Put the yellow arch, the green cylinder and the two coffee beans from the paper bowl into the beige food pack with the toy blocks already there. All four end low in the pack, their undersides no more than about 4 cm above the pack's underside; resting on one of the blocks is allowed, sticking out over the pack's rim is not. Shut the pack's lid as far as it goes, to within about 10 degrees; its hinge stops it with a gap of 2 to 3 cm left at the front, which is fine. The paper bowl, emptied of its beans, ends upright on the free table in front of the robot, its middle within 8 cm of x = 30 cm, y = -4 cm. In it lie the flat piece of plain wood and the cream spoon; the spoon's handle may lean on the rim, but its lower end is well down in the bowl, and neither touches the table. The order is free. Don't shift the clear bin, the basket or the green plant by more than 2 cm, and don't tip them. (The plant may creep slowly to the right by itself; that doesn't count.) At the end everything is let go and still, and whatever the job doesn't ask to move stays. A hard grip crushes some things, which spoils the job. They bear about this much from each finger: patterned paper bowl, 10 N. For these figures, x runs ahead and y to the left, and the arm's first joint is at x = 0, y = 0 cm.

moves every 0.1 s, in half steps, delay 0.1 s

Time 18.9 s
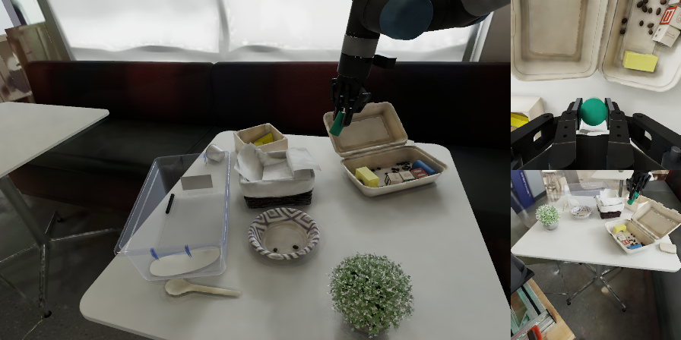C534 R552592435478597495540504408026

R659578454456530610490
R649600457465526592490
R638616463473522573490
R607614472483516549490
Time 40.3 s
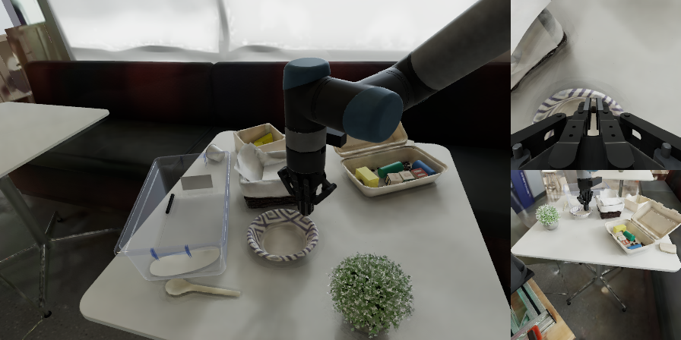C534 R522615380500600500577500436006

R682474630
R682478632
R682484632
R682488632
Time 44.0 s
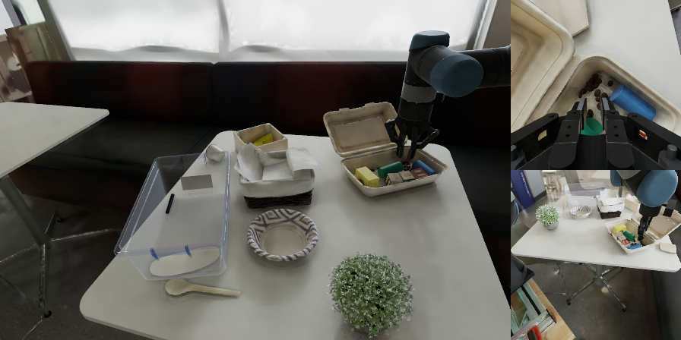C534 R595620434500600500577500436018

R462442473500504500500
R423440443500516500500
R388440418500528500500
R361444396500544500513
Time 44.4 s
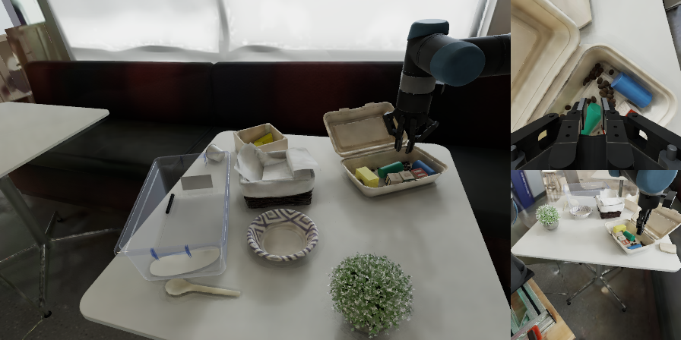C534 R590613431500600500575500434018

R344450380500556500513
R333456372500568500521
R328460366498574500521
R326466365498580500519
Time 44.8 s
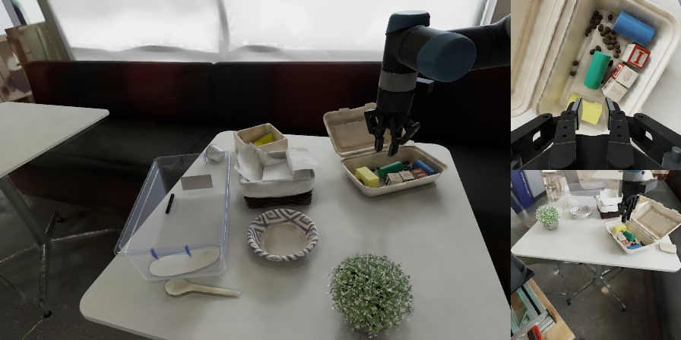C534 R572606418500600501560501420029

R325470363498584498516
R325478361498586498521
R325482361500586498519
R323490361500584500513
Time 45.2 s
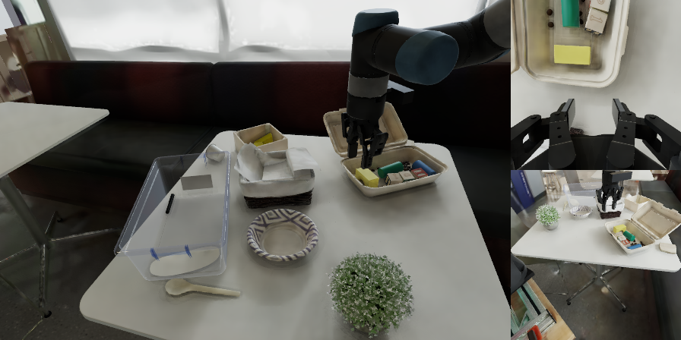C534 R551603402500600500529500404046

R323496363500582500511
R324510365500574500500
R324524365500566500500
R342550378500550500500
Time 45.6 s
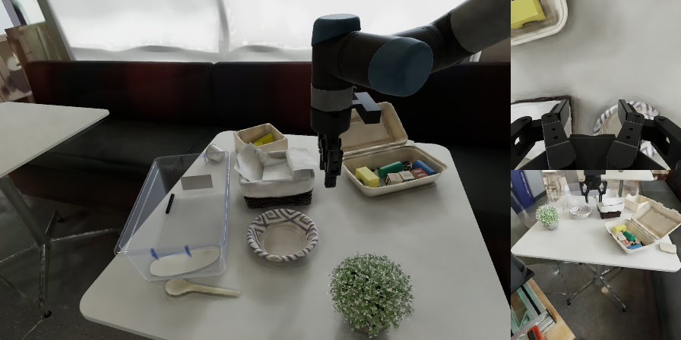C534 R529601386500600500495500400058

R358570392500536498500
R397580421500522498500
R429584444500512498500
R458564466500506500500
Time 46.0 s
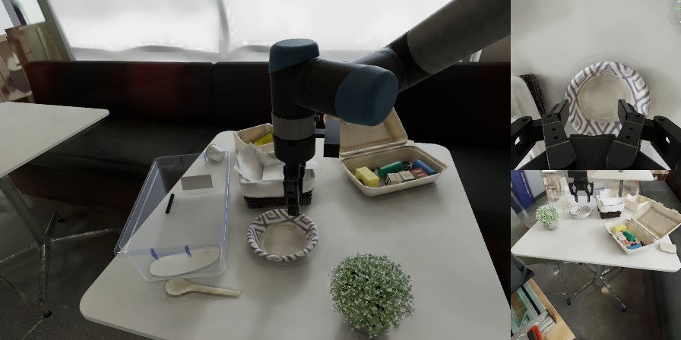C534 R512608373500600500478500402058

R477546481
R490530489
R497520494
R499514496
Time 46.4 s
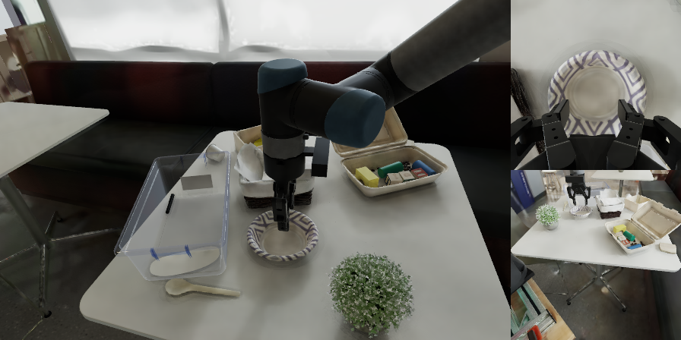C534 R508613371500600501476501403058

R501512496
R501510496
R501508496
R502504498
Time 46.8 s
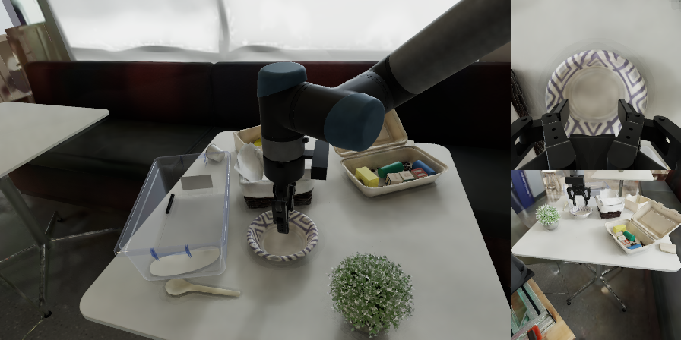C534 R508614370500600501476501403058

hold
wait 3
R500518498
R500536498500498500500
R499552496
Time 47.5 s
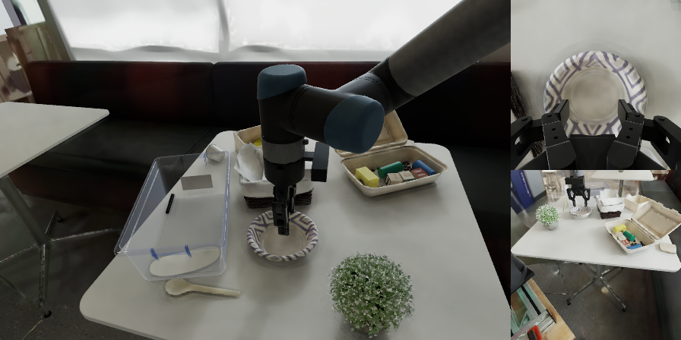C534 R508616370500600500476500403058

R499562496
R500564498
R500564498
R500548498
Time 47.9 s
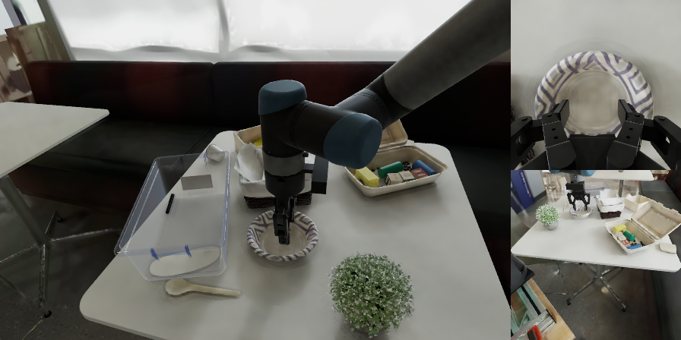C534 R508622369500600500477500403058

R500532500
R500518500
R500508500
R500504500
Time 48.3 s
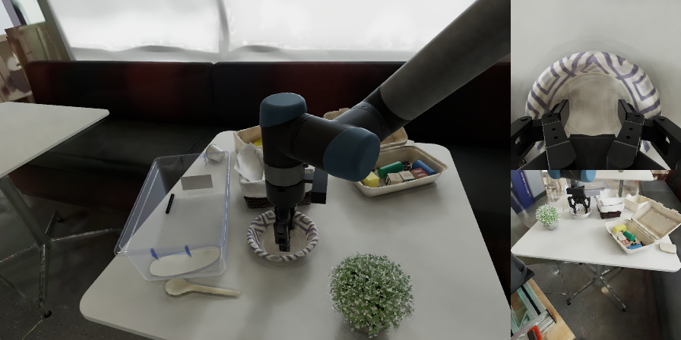C534 R508627369500600500477500403058

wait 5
R514500496
R527500494
R559500487
R584496481
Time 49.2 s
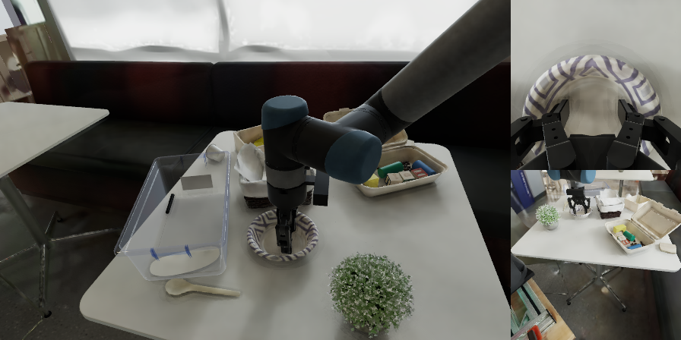C534 R510628369500600500477500403058

R610496477
R627494473
R639494469
R645494468
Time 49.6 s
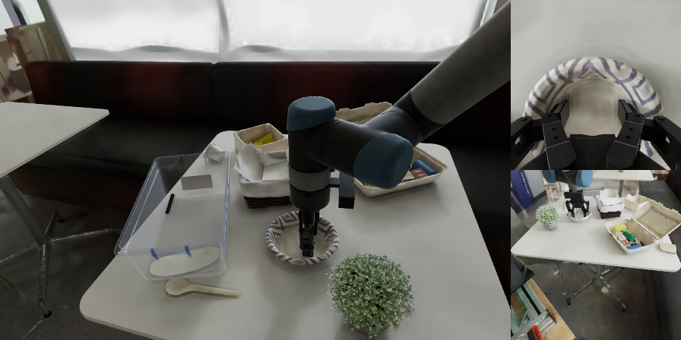C534 R522628366500600500477500403058

R647494468
R649494467
R649494467
R649494467
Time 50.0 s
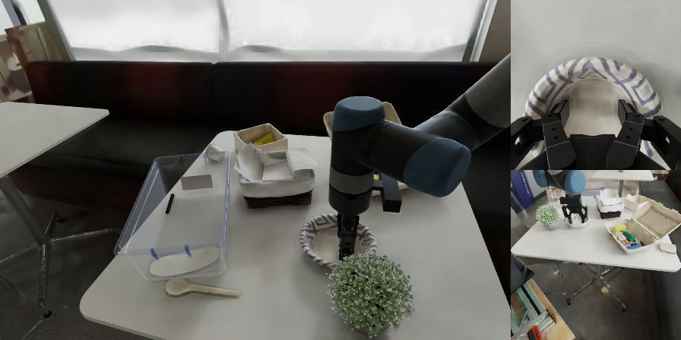C534 R540628362500600500477500403058

R647494468
R647494468
R646494466
R646496466
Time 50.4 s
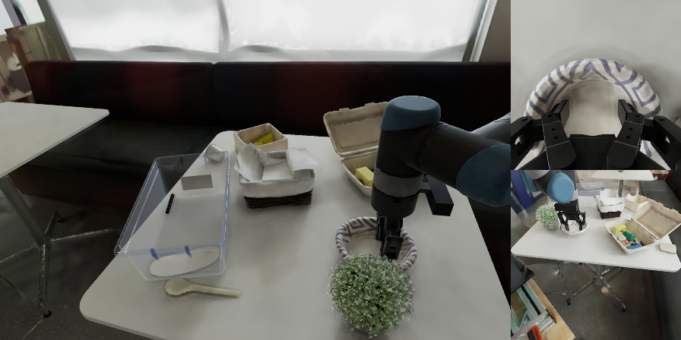C534 R558628358500600500477500403058

R637496469
R627496471
R600498477
R576498482
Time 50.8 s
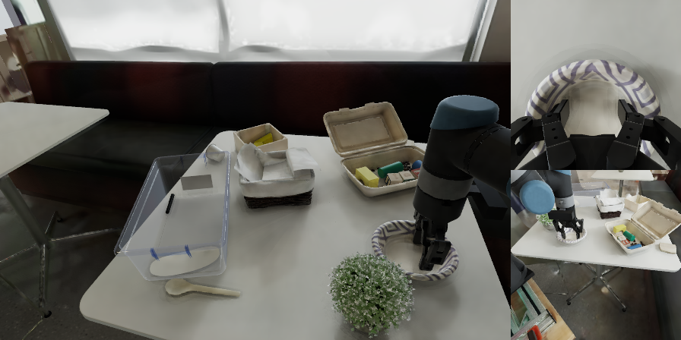C534 R574627354500600500477500403058

R549498489
R528498496
R514498498
R508498501
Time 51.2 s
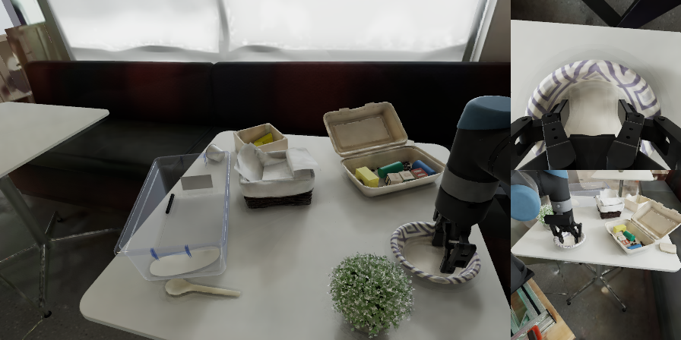C534 R581627352500600500477500403058

R504498501
hold
hold
hold
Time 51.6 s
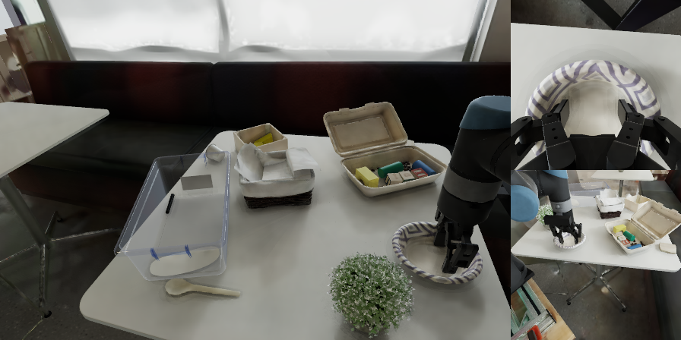C534 R582627352500600500477500403058

hold
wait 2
R494480501
R488462504
R487432532500498500500
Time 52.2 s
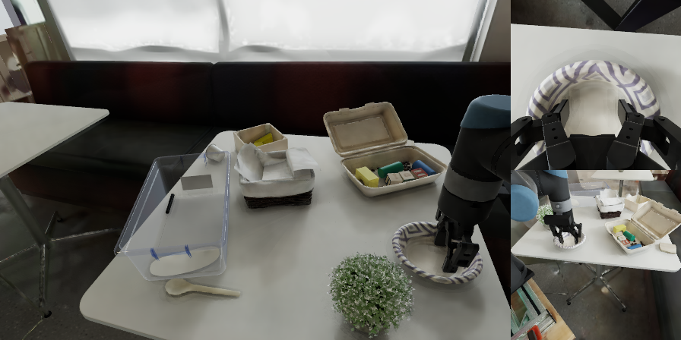C534 R582627352500600500477500403058

R485408563500496500500
R485396614500490500500
R483392656500484500500
R483398691500476500511
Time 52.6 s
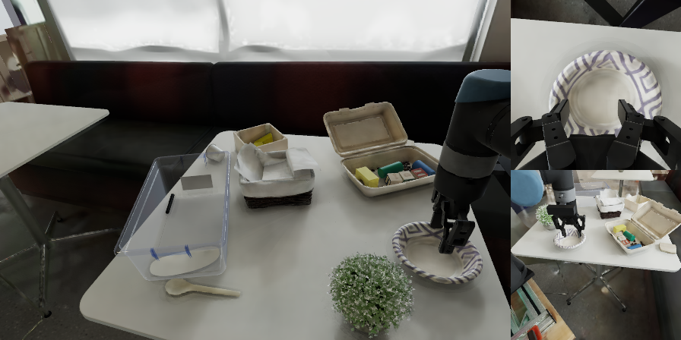C534 R580617358500600500479500402058

R484406713500472500511
R484418725500468500511
R483428731500466500511
R482438737500464500519
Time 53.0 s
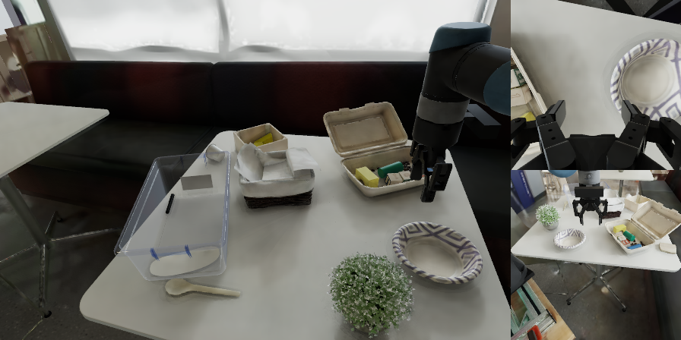C534 R578606382500600500490500401067

R482444739500462500516
R482452741500462500516
R482456741500464500516
R482464743500466500505
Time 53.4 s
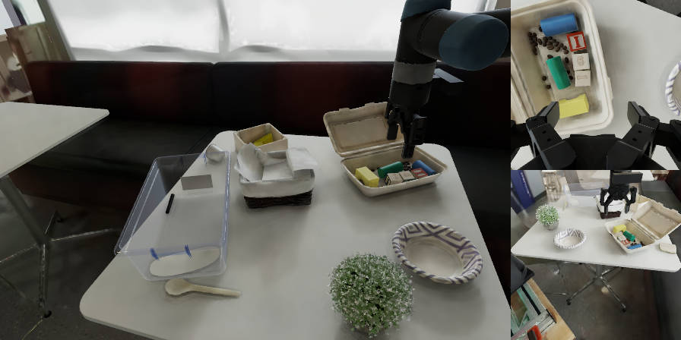C534 R576598411500600500505500400082

R480470744500468500500
R482482739500474500500
R481492734500480500500
R485510696500486500500
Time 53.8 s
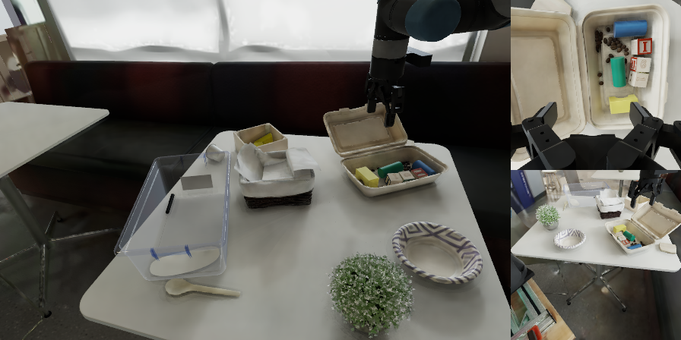C534 R574594440500600500518500402085

R488526660500492500500
R492528606
R496524565
R498516537
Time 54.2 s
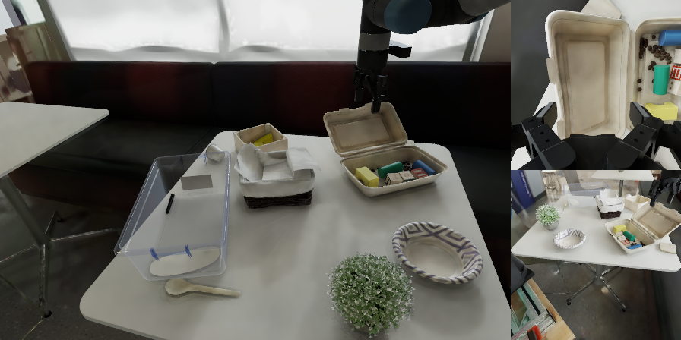C534 R572595460500600500522500403085

R499512518
R499508508
R500504502
hold
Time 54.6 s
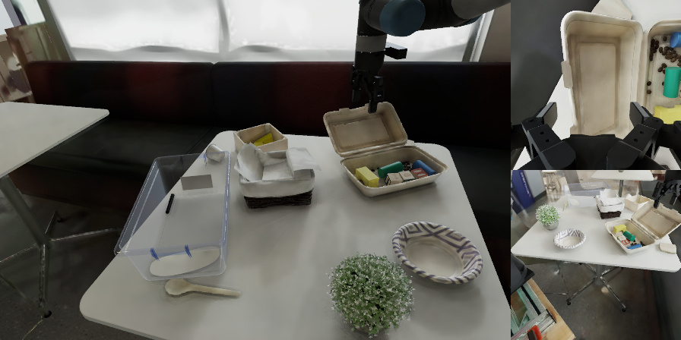C534 R572597464500600500523500403085

R499498494
R499496494
R499496494
R499496496
R499496496
R500496498
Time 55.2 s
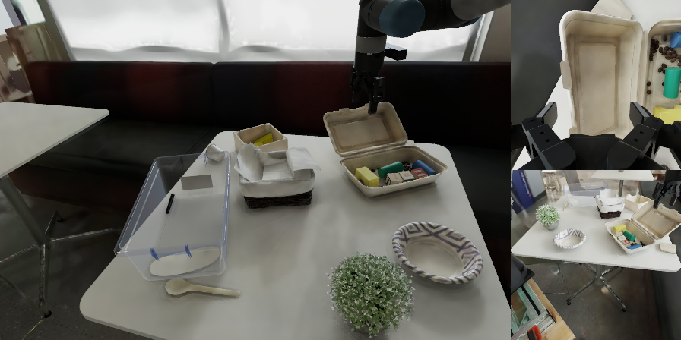C534 R572597464500600500523500403085

R500496500
hold
hold
hold
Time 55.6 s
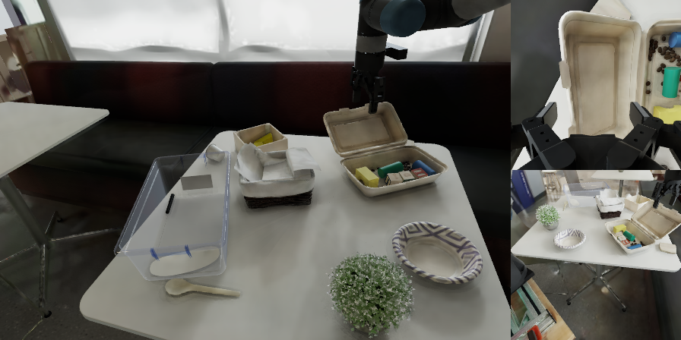C534 R572597463500600500523500403085

hold
R498520502
R498540502
R498568502
R500592500
R502582488
R505564477
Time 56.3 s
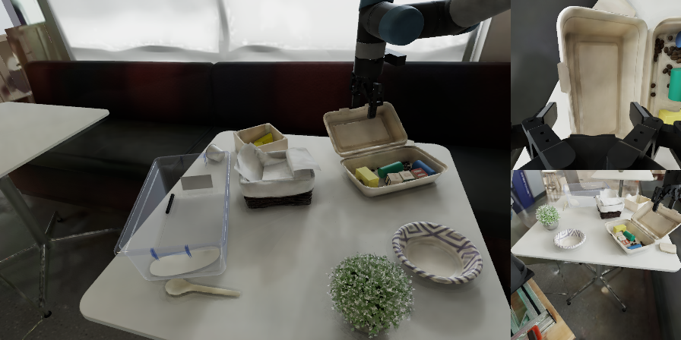C534 R572602464500600501523501403085

R505522467
R508488460
R512450446
R516422433
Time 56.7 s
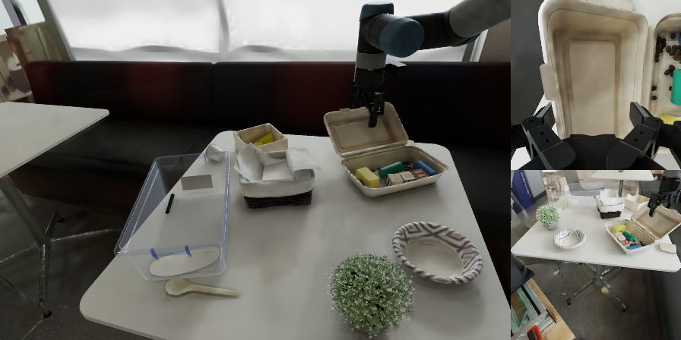C534 R573606461500600501523501403085

R521410410
R526406393
R531418374
R534430361
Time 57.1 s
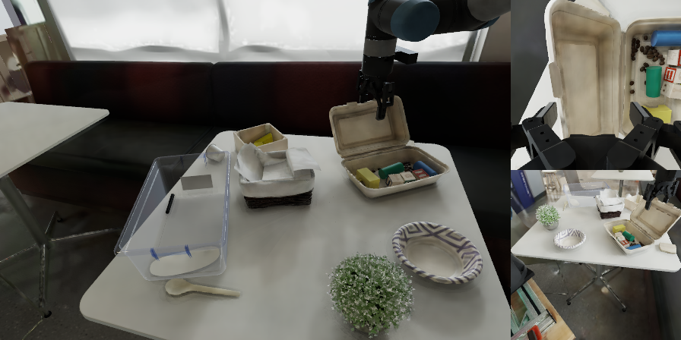C534 R575596451500600501523501403085

R536454349
R537476343
R538504340
R539524342
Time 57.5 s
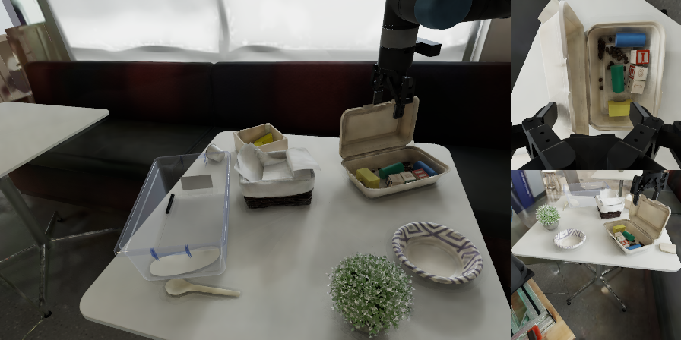C534 R579589434500600501523501403085

R538552349
R535570355
R531588372
R527598387
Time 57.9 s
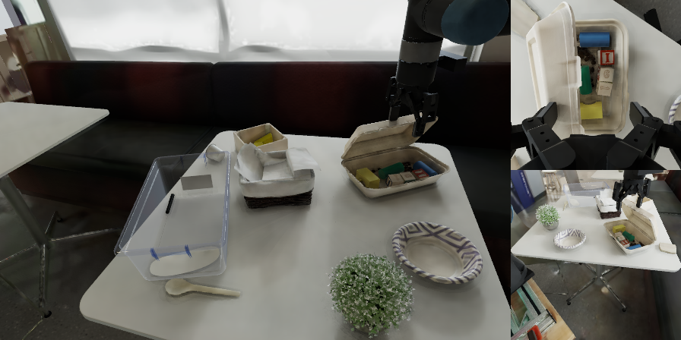C534 R583593416500600500523500403085

R521590412
R516576435
R510552458
R506534475
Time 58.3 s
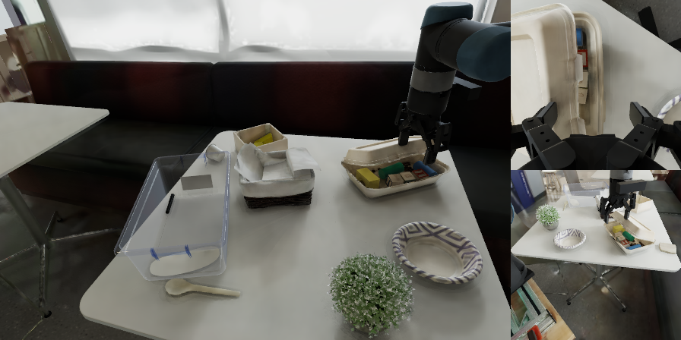C534 R586604405500600500523500403085

R504520487
R503512493
R501508496
R502506498
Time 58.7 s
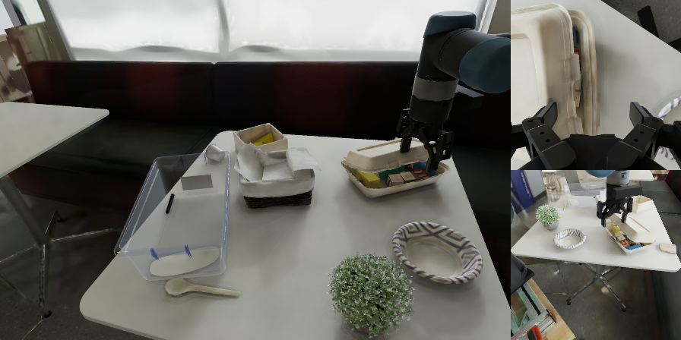C534 R586606403500600501523501403085

R502504498
R502504498
hold
hold
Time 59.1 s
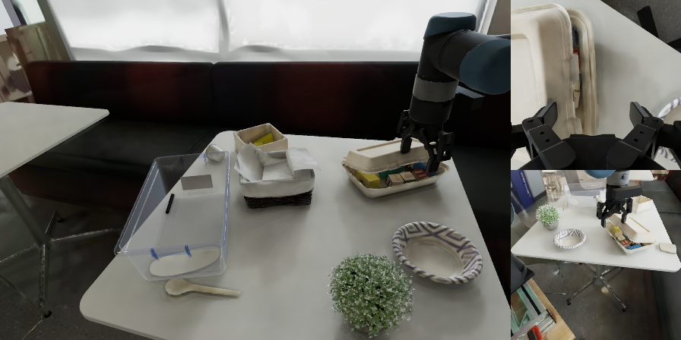C534 R586607402500600500523500403085

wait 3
R499484506
R498468510
R499450518
R502432526
R516438564500488500500
R529448601500476500500
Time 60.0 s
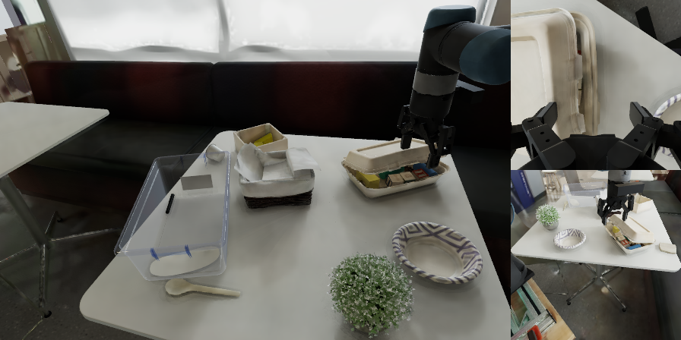C534 R586603404500600499523499403085

R544472641502454500500
R556494671502438500500
R563516689502422500500
R567532698500412500500
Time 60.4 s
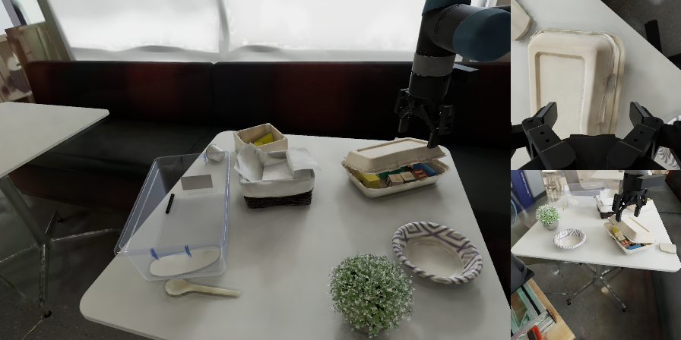C534 R591599418500600499538499408085

R567548702500410500500
R567560702500410500500
R563572689500422500500
R561580677502434500500
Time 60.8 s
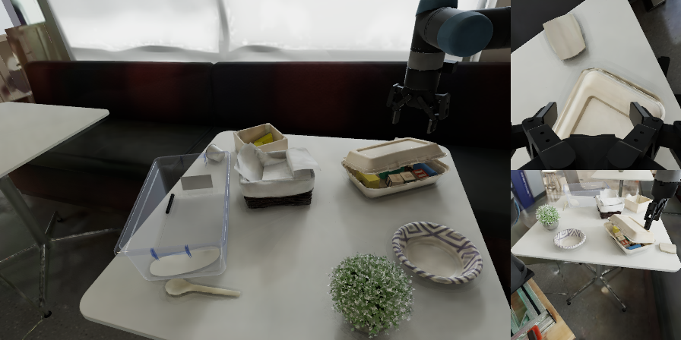C534 R599604442500600499569499428085

R548582640502456500500
R537580608502472500500
R525558571502486500500
R515538542502492500500
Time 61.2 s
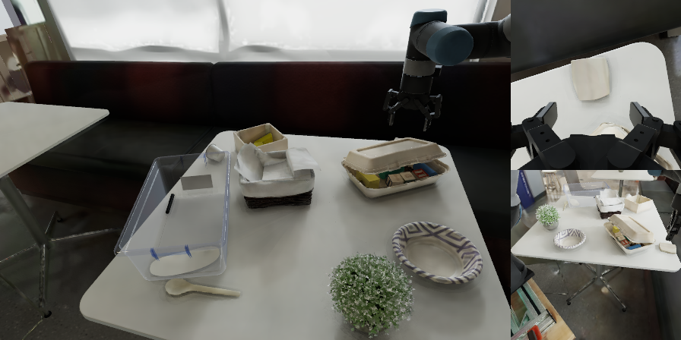C534 R605614459500600499583499444085

R508520525
R504508516
R503502510
R501498508
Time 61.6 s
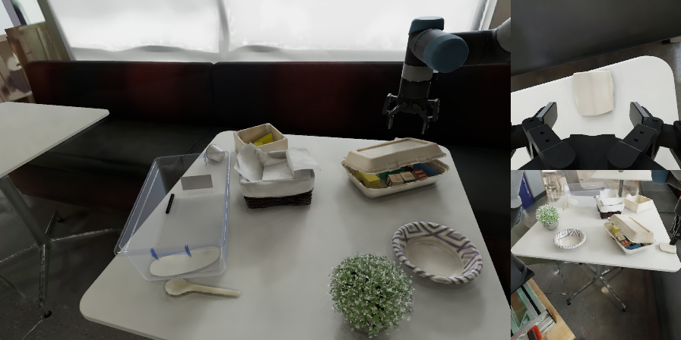C534 R606618463500600499584500446085

R501498506
R501498504
hold
hold
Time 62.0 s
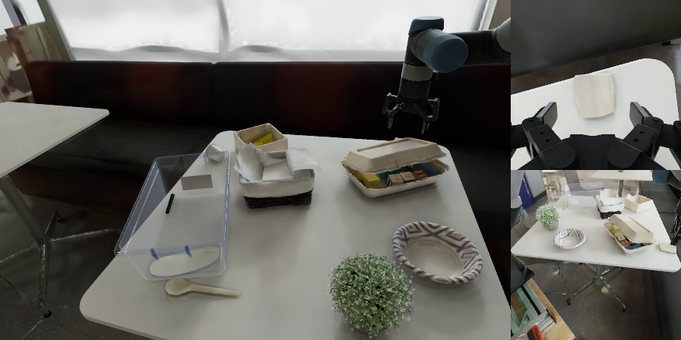C534 R606618464500600500584500446085

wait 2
R499520496
R501542492
R500558490
R500568490498498500500
R500566490
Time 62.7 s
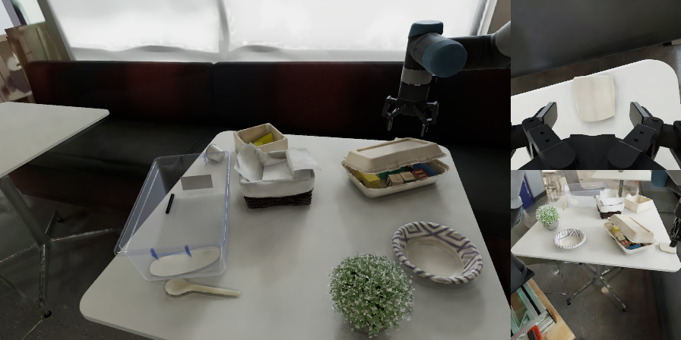C534 R606621464500600500584500446085

R501562492
R499546492
R499532494
R499520494
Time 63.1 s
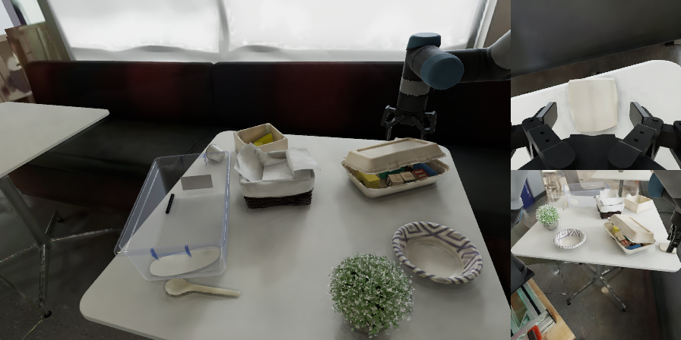C534 R606628463500600500585500447085

R499512494
R499508494
R499506496
R499504496
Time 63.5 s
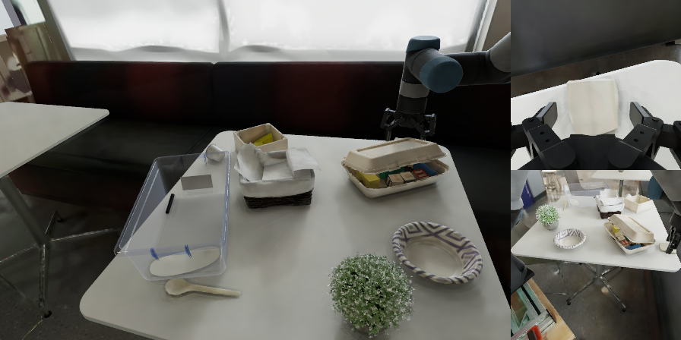C534 R606630463500600500585500447085

R499502496
hold
hold
hold
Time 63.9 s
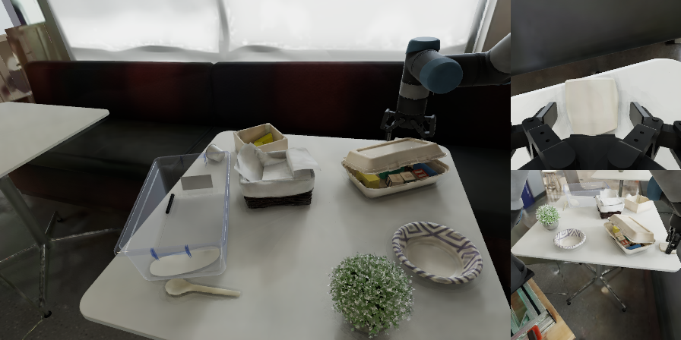C534 R606630462500600499585499447085

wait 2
R500498502500500500460
R500498502500500500460
R500498502500500500460
hold
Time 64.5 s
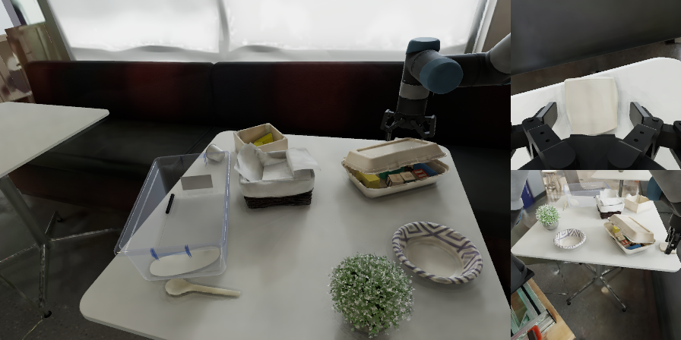C534 R606630462500600499585499447079

R500498502502500500460
R500498502502500500460
R500498502502500500460
R500500502500500500460
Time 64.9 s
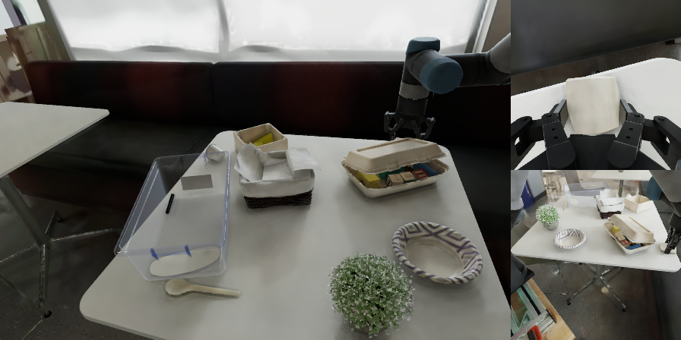C534 R606630462500600499585500447058

hold
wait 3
R500464498
R499430496
R494376477500492500490
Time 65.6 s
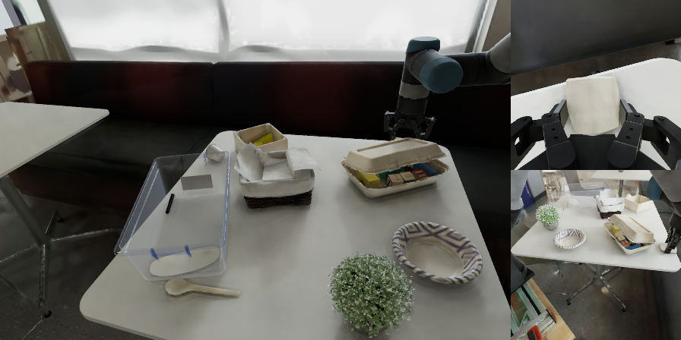C534 R606629462500600499585499447058

R490334459502484500490
R478316422502474500490
R469312389502464500490
R459330350500456500490
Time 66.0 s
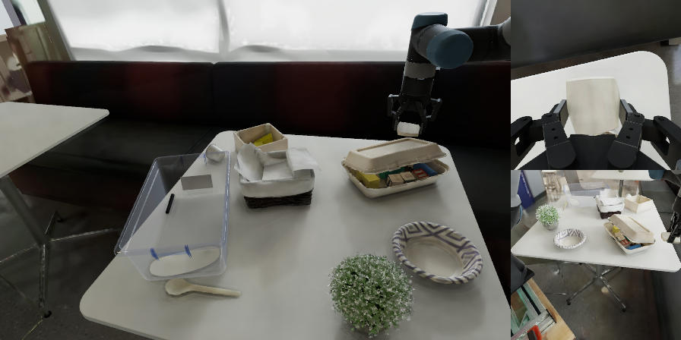C534 R605612458500600499588500452058

R453350323500450500490
R447380300500446500490
R443404286500442500490
R439432275500440500490
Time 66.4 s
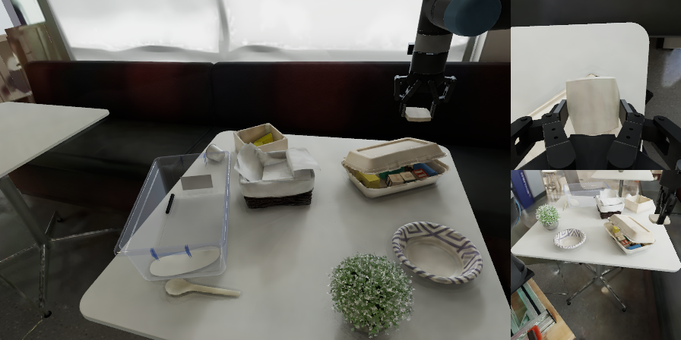C534 R600593439500600499595500470058

R438454269500438500490
R438478265500436500490
R438496263500436500490
R440518262500438500490
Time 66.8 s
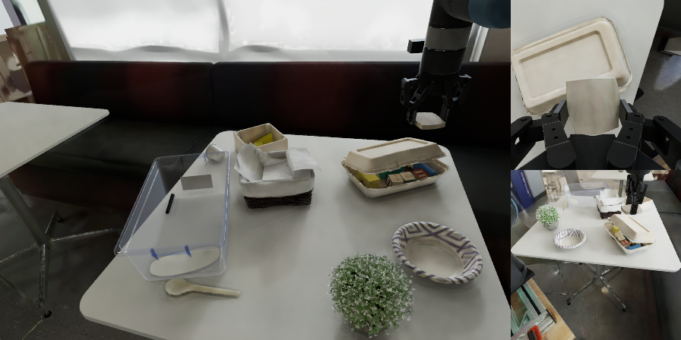C534 R593586412500600500600500495058

R440536262500440500490
R442560268500444500490
R443578274500448500490
R448608291500454500490
